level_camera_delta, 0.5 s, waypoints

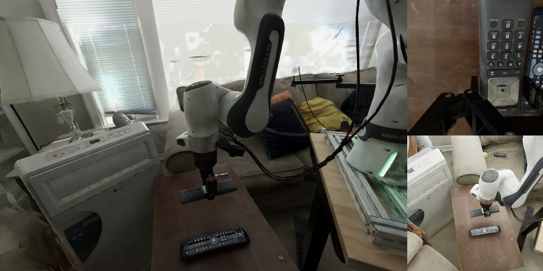R -17 399 414, 1 100 -2, 24 -2 -97, 52. Camera 529, -4 42 90, 100 8 0

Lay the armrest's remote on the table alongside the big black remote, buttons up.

R490590475502502501460
